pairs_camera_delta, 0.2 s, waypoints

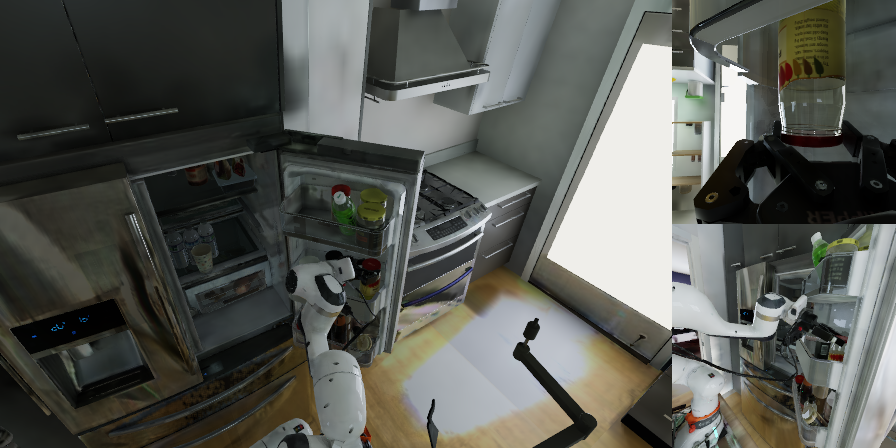R 120 149 1237, 72 -5 69, -63 -45 63, 67. Camera 1295, 0 -82 -58

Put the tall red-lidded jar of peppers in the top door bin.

position x=-1 y=-3 z=-2 rotation rx=+0.0 ry=-0.2 rz=-0.2 grip=-41
